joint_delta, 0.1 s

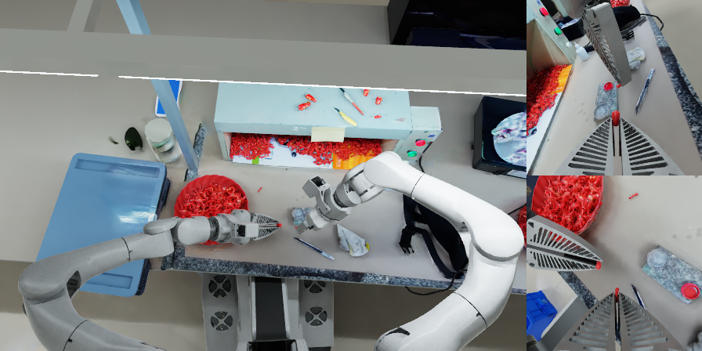R joints 19 -57 -116 -106 129 -61 -12, 402 -104 113, -9 40 -91, 50 -77 -39, 3. L joints -5 66 124 -123 -33 4 -15, 428 -27 94, 19 -75 -63, -93 7 -37, 8. Camera 73 14 1308, 40 -1 -92, -5 -100 -1

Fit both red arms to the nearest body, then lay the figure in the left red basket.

R505489494485529514479497 L515511499508488473511492
